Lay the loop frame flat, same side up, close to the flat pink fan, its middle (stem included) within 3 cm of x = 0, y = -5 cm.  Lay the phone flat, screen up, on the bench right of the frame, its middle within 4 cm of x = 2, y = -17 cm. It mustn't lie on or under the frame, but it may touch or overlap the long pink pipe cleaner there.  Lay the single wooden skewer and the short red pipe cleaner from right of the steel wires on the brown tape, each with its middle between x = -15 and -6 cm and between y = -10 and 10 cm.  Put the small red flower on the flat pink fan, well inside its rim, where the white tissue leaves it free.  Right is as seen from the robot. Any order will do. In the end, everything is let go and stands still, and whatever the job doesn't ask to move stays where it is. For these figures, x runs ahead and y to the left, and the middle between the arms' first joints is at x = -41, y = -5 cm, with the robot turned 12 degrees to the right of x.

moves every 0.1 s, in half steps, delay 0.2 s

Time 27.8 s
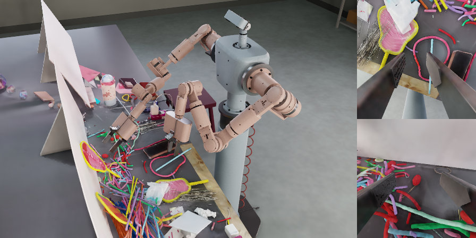C534 R406803625436565459447501585083e481749727 L494784590485598485430500571037e539753568

hold
hold
R495508494500500500460
R489518488500500500460
R493512489500500500483
R493512489500500500495
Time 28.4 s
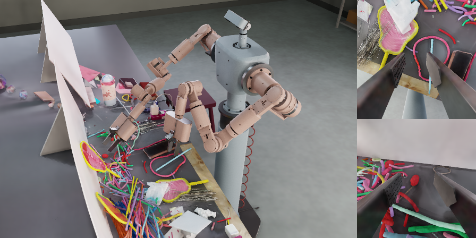C534 R405805625436565459447501585053e481749726 L494784590485598485430500571037e539753568

R488516486
R493512489
R494512487
R489518488
R491518489
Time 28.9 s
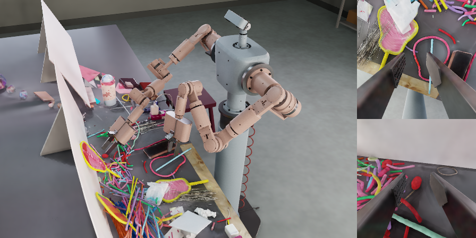C534 R402808622436565459447501585044e483748721 L494784590485598485430500571037e539753568

R494518492
R495518494
R495518496
R497514497
R501510498
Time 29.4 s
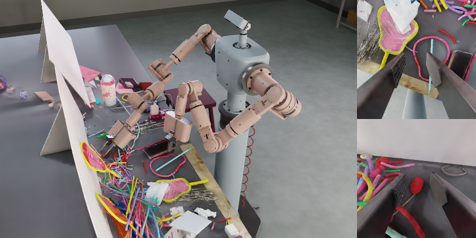C534 R400813621436565459447501585044e484746717 L494784590485598485430500571037e539753568

R501506498500500500466
R500502500500500500466
R500500500500500500487
R500502500500500500494
R500500500500500500494
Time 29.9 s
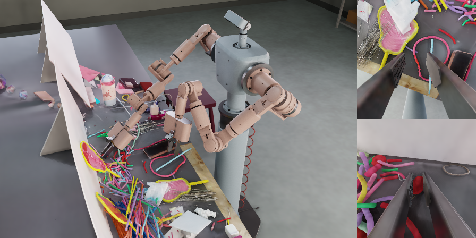C534 R400815620435564459447500585016e485746715 L494784590485598485430500571037e539753568

R500500500500500500495
R491498503500500500504
R479498508
R474498510
R472496510
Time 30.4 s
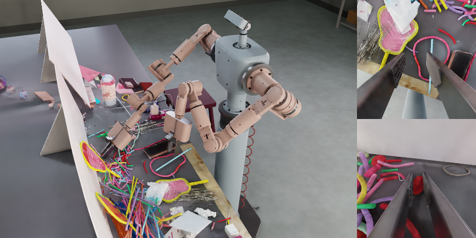C534 R399815620435565459447501585015e485746715 L494784590485598485430500571037e539753568

R472496510
R474498510
R479484508
R482472505
R495444509
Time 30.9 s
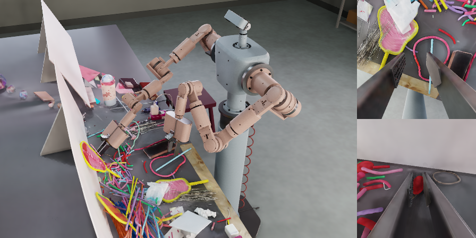C534 R392815623435565459447500585015e483742714 L494784590485598485430500571037e539753568

R509420511
R513426512
R511436512
R506468508
R499492504
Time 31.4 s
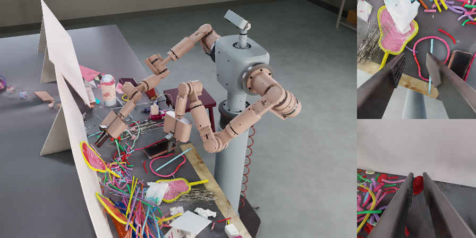C534 R393798625436564459447501585015e478741721 L494784590485598485430500571037e539753568

hold
hold
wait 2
R512504495e503502499
R543514484503500499500e509508492
R582526472506500495500e517514485
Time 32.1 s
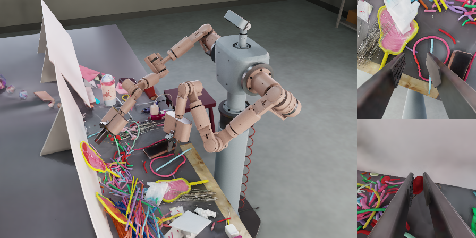C534 R393795625435564459447501585015e477741723 L494784590485598485430500571037e539753568

R615530463506502495500e524516476
R632526462504504499500e529518474
R637520466503504503500e532520472
R631510472499504504500e532518472
R615502480497504503500e528516477
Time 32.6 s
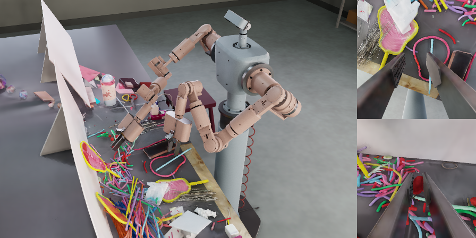C534 R415801620436567463450500587015e482744719 L494784590485598485430500571037e539753568

R588498486497504503500e523510480
R554496490e515506486
R523498495e506502494
R507500498
hold
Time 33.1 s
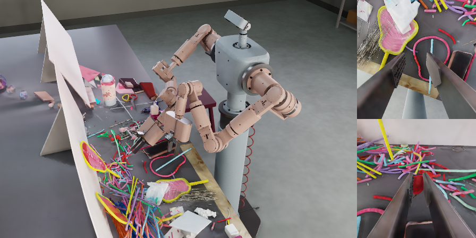C534 R441802614433565464454501589015e488748714 L494784590485598485430500571037e539753568

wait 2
R500510500
R500522500
R499528502
R500528500
R500528500
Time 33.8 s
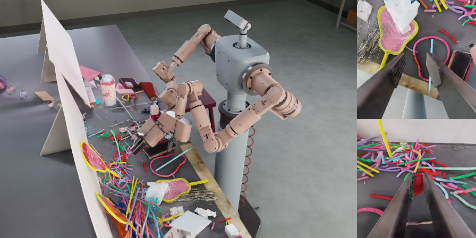C534 R441805615433565465454500589015e489749714 L494784590485598485430500571037e539753568

R502528501
R502528501
R503528499
R501520498
R500512500
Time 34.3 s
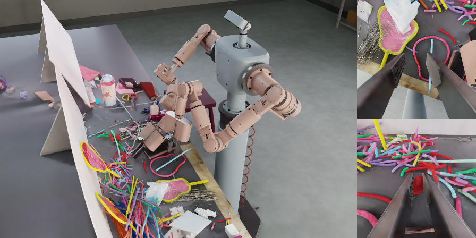C534 R441812615432565465454500589015e491751714 L494784590485598485430500571037e539753568

R502506501499500502526
R502502501499500502526
R501500498500500500509
hold
hold
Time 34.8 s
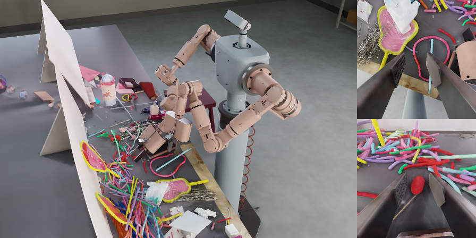C534 R441815616432565465455500589040e492753714 L494784590485598485430500571037e539753568

hold
R505476504
R508452507
R500428515
R495414523
R490404530e463476524
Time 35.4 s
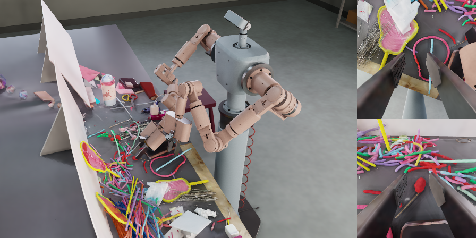C534 R443810615432564464454501589040e491752714 L494784590485598485430500571037e539753568

R487402536e463470524
R485402535
R485400535
R486414529
R488430524
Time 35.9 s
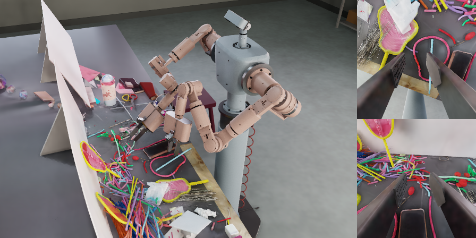C534 R441783624432565464454500589040e481743720 L494784590485598485430500571037e539753568

R494464513
R497490503
hold
hold
R497502503e499502502
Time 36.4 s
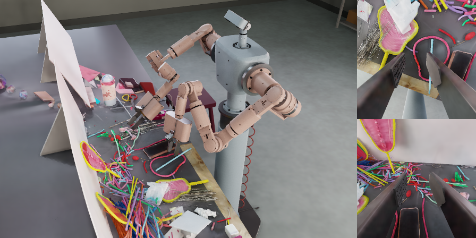C534 R439772628432564464454501589040e476738722 L494784590485598485430500571037e539753568

R489508515504502495500e500508506
R479516533509502490500e500516513
R472524550512504487500e500522519
R466534567516504484500e502530526
R462542580517502480500e502534534
R460548594517502478500e502538540
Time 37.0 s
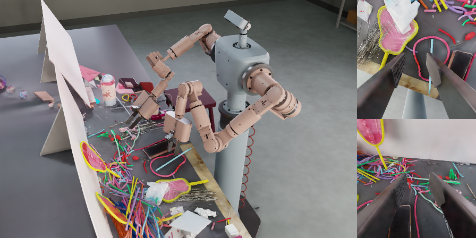C534 R435776636436571470454496589040e476741726 L494784590485598485430500571037e539753568

R460552605516500476500e505538544
R466556615517498472500e506540546
R469554623515498471500e506538546
R476554622513496473500e507538551
R479552626510496474500e508534553
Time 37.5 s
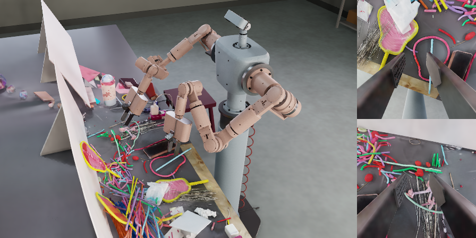C534 R425788662454587482450491586040e477750736 L494784590485598485430500571037e539753568

R487548622508494475500e509532551
R491542615503492478500e511530550
R496536606502494482500e510526547
R500530592500494485500e510520541
R501520576500494487500e507516532
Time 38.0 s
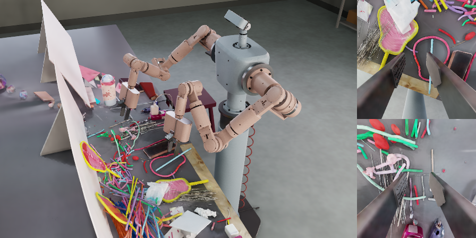C534 R421800693475596487442496581040e479758748 L494784590485598485430500571037e539753568

R501514557501498492500e505510523
R500510532e504506514
R500506513e502502507
hold
hold
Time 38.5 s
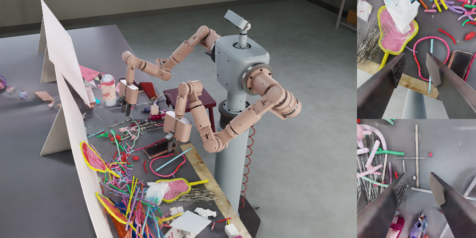C534 R421805707483598487439500579040e481762755 L494784590485598485430500571037e539753568

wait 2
L494502505501502503500e501502498
L481510515501506503500e500500500
L462518528501512504500e496496505
L445524541500518506500e494494506
L430530549499524510500e493490510
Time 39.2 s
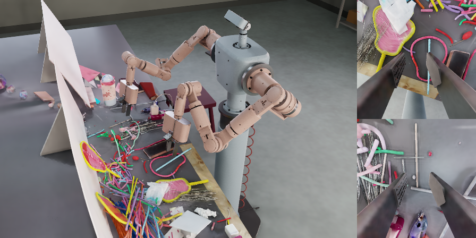C534 R421805708483598487439500579040e481762755 L491786593483598486432498574037e539753568

L418534552498526512500e493490510
L412536552498528514500e490488512
L408536551495532515500e489488513
L408536546493532517500e489488513
L411536541490532518500e491488514
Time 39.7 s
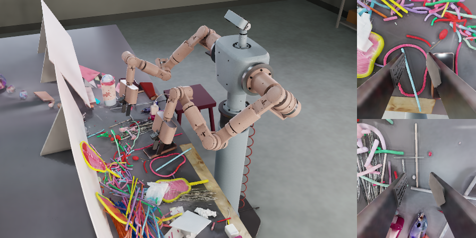C534 R421805708483598487439500579040e481762755 L470795606470595491453494588037e537751570

L418532535489530515500e492488512
L428526528489528513500e493490510
L441518521491524514500e496492507
L458514514493516510500e497496503
L477508507496510505500e497496503
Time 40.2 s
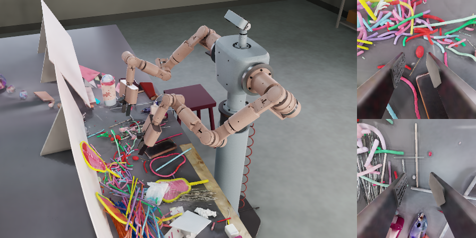C534 R421805708483598487439500579040e481762755 L449803616454589494481497598037e535748574

L491502503e500500500
hold
hold
hold
hold
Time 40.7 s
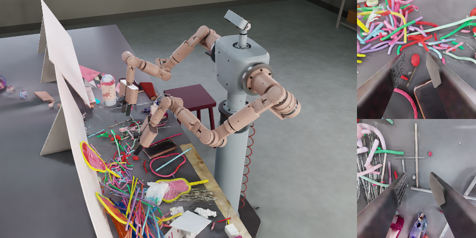C534 R421805708483598487439500579040e481762755 L444804617451587494487499599037e535748574

hold
L496512499
L492522498
L494518498e513524525
L494518500e516528530
L495526503
L496526501
L496524499
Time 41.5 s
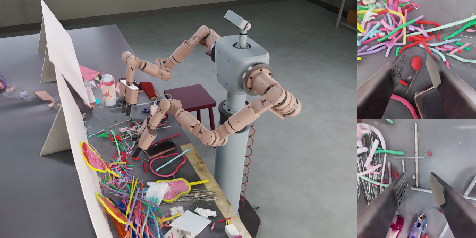C534 R421805708483598487439500579040e481762755 L442808617450586494488500599037e537751578

L496522499e510516520
L498520499e512518523
L501518504
L499514502
L500508500500500500471
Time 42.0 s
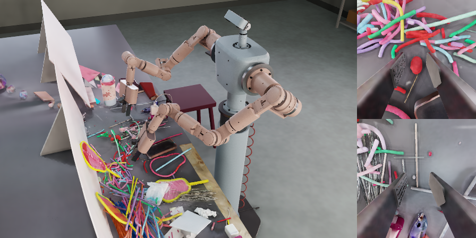C534 R421805708483598487439500579040e481762755 L441814616450586494488500599037e539754581

L502502501500500500471
L500500500500500500489
hold
hold
hold
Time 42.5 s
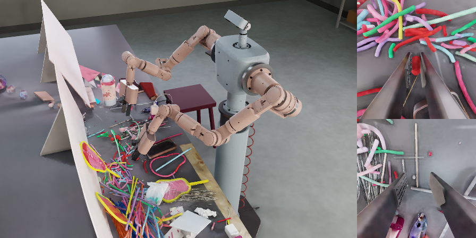C534 R421805708483598487439500579040e481762755 L441815617450586494488500599012e539755581

L502478501500500500506
L502458501
L510438501
L516424501
L514432502
L512446502
L506472502
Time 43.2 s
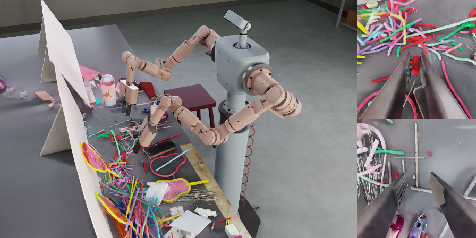C534 R421805708483598487439500579040e481762755 L444802618450586495488499599012e537752580

L499492502
hold
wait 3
L505498491499496502500e504508499
L518498464499488502500e519530500
L536498425501476504500e540556500
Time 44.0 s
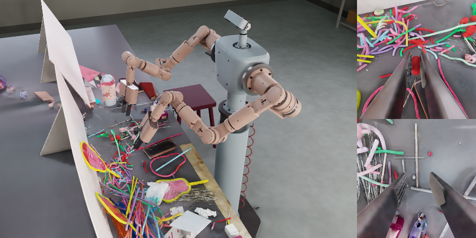C534 R421805708483598487439500579040e481762755 L445797617450586494488499599012e538752580

L562502385501460504500e559576498
L594512349501448503500e576586499
L627520324502438501500e590588501
L654530320503432497500e594580502
L667534337502434494500e589566505
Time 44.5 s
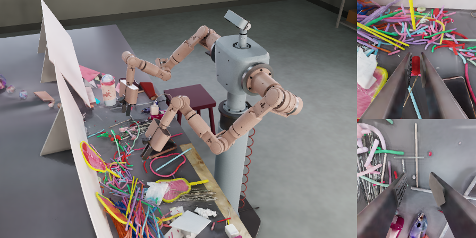C534 R421805708483598487439500579040e481762755 L460796589451584478456498590012e550766580

L650530378502446494500e572548506
L600522429502466494500e547528504
L542512473501486496500e518510502
L508502494
hold
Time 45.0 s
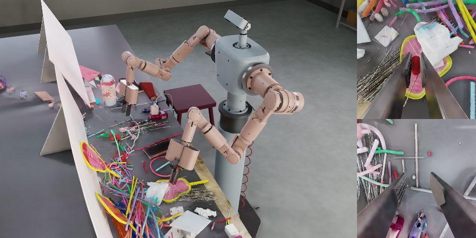C534 R421805708483598487439500579040e481762755 L494803557470587460421500561012e567780581

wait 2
L500512500
L500524500
L502528501e515508471
L502530501e514508462
L501530498
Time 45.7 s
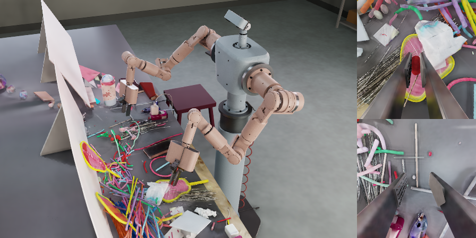C534 R421805708483598487439500579040e481762755 L494805557470587460420499559012e569781580

L501528498
L500520500
L502514501e504502474
L502506501500500500528e502500475
L499500497500502500528
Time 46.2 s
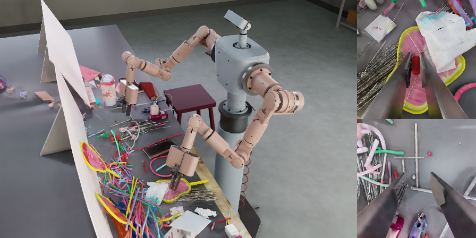C534 R421805708483598487439500579040e481762755 L494811556470587460420500559012e572783576

L498500499500500500509
hold
hold
hold
L502482501
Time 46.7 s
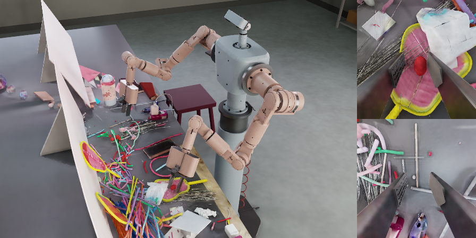C534 R421805708483598487439500579040e481762755 L495813556470587460420500559040e572783573

L503466503
L498450499
L494440494e460474481
L489446488e460474473
L486454483
L491476489
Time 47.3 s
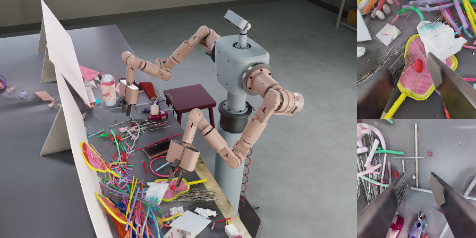C534 R421805708483598487439500579040e481762755 L494802556470587460419500559040e566779572

L497494497
hold
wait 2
L499498496e498500499
L502496488499502497500e496496499
L504492474498504493500e492494498
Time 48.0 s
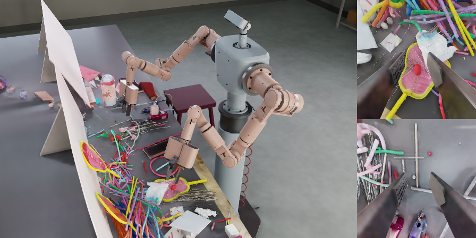C534 R421805708483598487439500579040e481762755 L493797554469586460420499560040e562776569

L507490464497504489500e488490498
L510488457498504487500e484488497
L514486450500506485500e484486497
L517484447501508484500e482484496
L523486448504508482500e480482498
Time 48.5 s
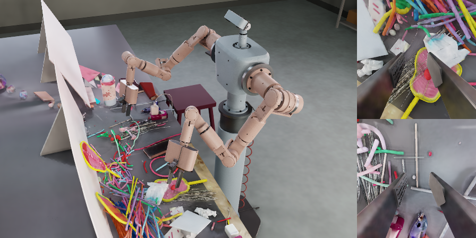C534 R421805708483598487439500579040e481762755 L495796547475588459423507563040e560775569

L526488452506510481500e480480498
L528490457510512482500e479480500
L531492462512514483500e479480502
L532494470514514483500e479478502
L534498479516516484500e479478502
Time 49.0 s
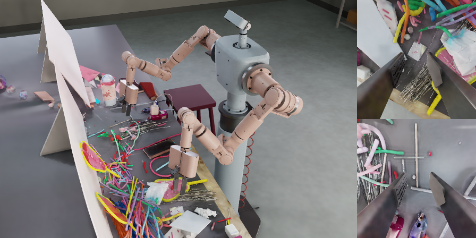C534 R421805708483598487439500579040e481762755 L501793534487593465434518573040e555770568

L531498487519518485500e479478502
L529500495521518488500e480478502
L525500500519516492500e484482503
L522502505518516495500e486484504
L517502507516514497500e488486505
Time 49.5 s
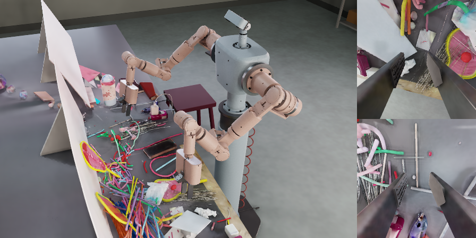C534 R421805708483598487439500579040e481762755 L511793529497598483452514587040e550765569

L514502509514512496500e490488505
L510500507509510497500e491490503
L505500504504504499500e496494501
Le498498499
hold
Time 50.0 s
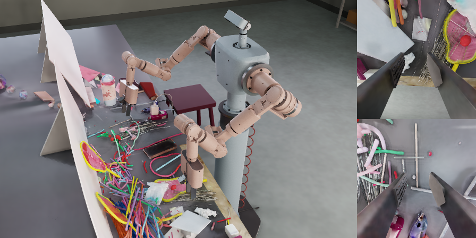C534 R421805708483598487439500579040e481762755 L515793530499600495463505593040e547762569

hold
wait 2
R497506497501498498474
R494512494501498498474
R495512494500500500489
R495512494
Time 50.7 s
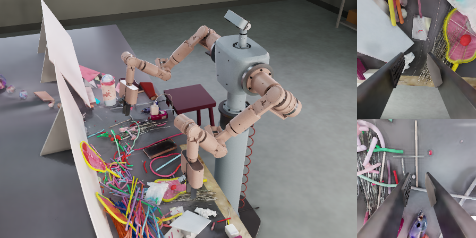C534 R421806708484598487438501579022e481762755 L515794530499600495463504593040e547761570

R494516492
R494514492
R494514494
R494516494
R495514494
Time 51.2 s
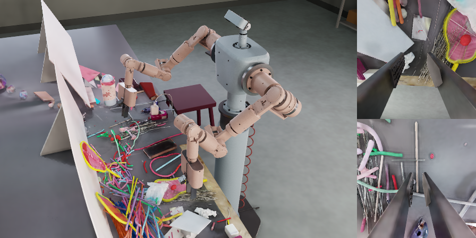C534 R419808706484598487438501579015e481762754 L515794530499600495463504593040e547761570

R495514494
R495516494
R497512495
R499512497
R500516500
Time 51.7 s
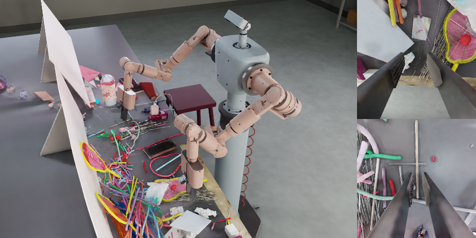C534 R417812705484598486438501579015e482762753 L515794530499600495463504593040e547761570

R502518501
R502518501
R500514500
R500508500
R501504498
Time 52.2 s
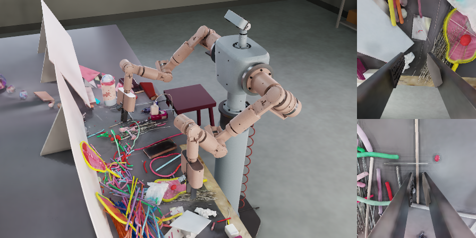C534 R417816705484598486438501579015e483764753 L515794530499600495463504593040e547761570

R500500500
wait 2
R502498501
R502496501
hold
R500500500500500500491
R500500500500500500491
hold
